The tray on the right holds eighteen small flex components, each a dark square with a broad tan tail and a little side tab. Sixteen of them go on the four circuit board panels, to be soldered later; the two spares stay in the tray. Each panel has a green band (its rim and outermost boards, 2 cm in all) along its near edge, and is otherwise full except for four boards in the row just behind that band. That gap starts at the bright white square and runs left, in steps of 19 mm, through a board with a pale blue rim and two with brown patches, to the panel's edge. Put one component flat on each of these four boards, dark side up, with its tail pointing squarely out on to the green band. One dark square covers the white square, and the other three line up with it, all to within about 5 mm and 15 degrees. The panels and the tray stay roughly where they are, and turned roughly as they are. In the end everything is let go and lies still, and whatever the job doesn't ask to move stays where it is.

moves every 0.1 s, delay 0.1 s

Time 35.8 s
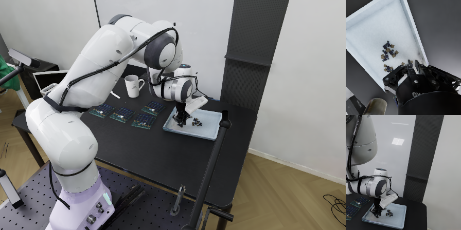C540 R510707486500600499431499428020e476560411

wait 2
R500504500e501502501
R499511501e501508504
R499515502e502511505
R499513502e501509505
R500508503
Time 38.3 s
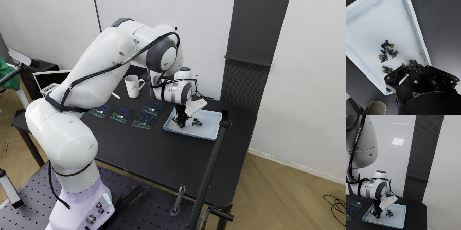C540 R510710487499600500431499428010e476562412

R500500498500501500490
R500500498500501500490
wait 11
R500497498
R500494498
R500487498
R500479498
R498473498
R496468497
R483469496499507501490
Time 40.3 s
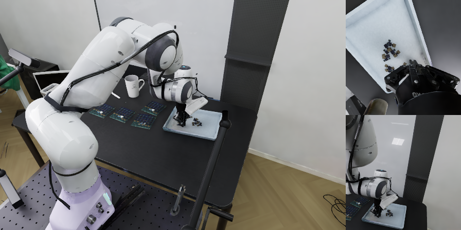C540 R511708488501600501431501428010e476561412

R470473496499513502490
R446479498498523502490
R428484501498531502490
R412487503499539501490
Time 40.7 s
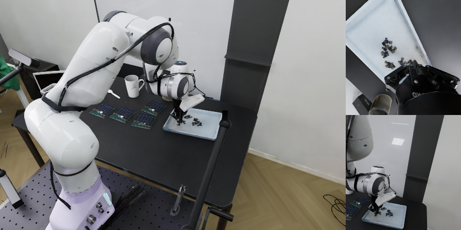C540 R504703490500600501421501438010e471556413

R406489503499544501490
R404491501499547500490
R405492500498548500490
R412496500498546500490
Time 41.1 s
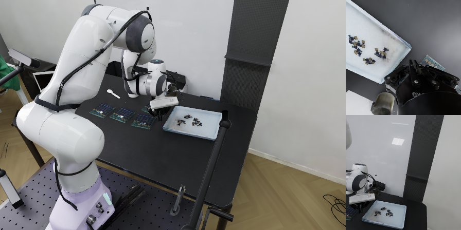C540 R476703494500600501403500476009e457552419

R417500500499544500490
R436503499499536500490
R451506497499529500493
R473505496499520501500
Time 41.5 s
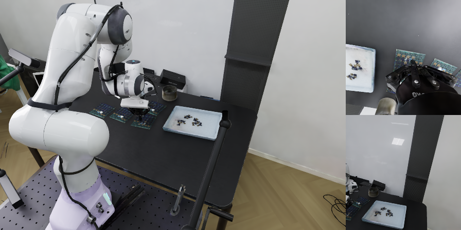C540 R451705497500600501401500517000e441551424

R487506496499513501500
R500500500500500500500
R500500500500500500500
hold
